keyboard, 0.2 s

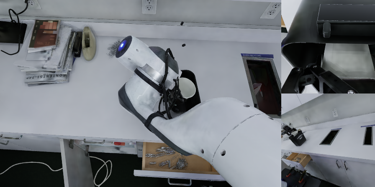R 168 636 333, 62 79 0, -5 3 100, 82. Camera 792, 0 89 45, 100 0 0

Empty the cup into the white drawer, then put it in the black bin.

> d1 f8 j1
